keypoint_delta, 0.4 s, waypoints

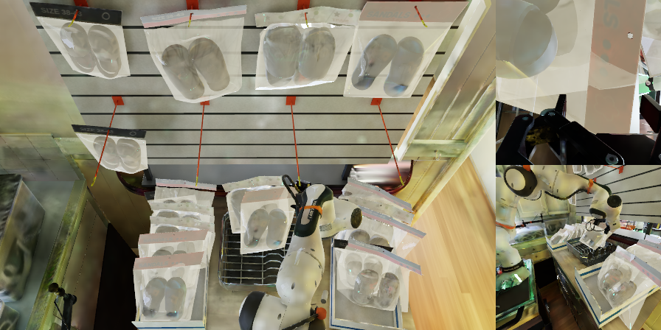R 180 1261 780, -52 59 61, -5 -74 67, 80. Camera 1504, 0 80 59, 100 0 0

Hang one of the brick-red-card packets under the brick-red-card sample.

R497510518497496502501504498
